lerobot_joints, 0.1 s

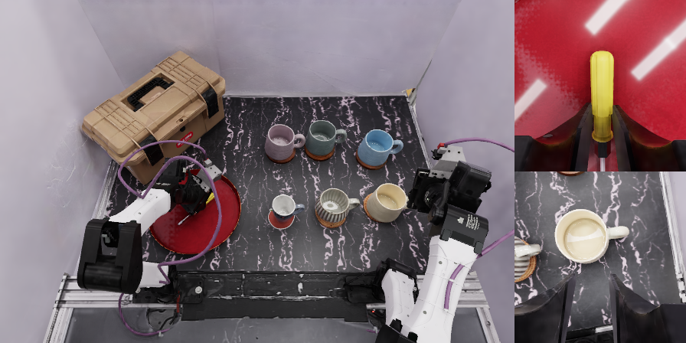R joints -26 41 57 -57 -11 -9, 191 -369 226, 75 -16 -64, -20 -98 1, 34. L joints -7 78 36 -20 20 34, 266 232 25, 39 -40 -83, -71 -71 0, 18. Camera -172 28 947, 52 2 -86, 0 -100 -2
{"right_j1.pos": -25.8, "right_j2.pos": 41.4, "right_j3.pos": 56.6, "right_j4.pos": -56.6, "right_j5.pos": -11.1, "right_j6.pos": -9.5, "right_grip.pos": 38, "left_j1.pos": -6.6, "left_j2.pos": 78.2, "left_j3.pos": 35.6, "left_j4.pos": -19.8, "left_j5.pos": 20.2, "left_j6.pos": 33.7, "left_grip.pos": 20}

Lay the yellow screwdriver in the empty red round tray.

{"right_j1.pos": -25.8, "right_j2.pos": 41.4, "right_j3.pos": 56.6, "right_j4.pos": -56.6, "right_j5.pos": -11.1, "right_j6.pos": -9.5, "right_grip.pos": 37, "left_j1.pos": -6.6, "left_j2.pos": 78.2, "left_j3.pos": 35.6, "left_j4.pos": -20.0, "left_j5.pos": 20.5, "left_j6.pos": 33.7, "left_grip.pos": 3}
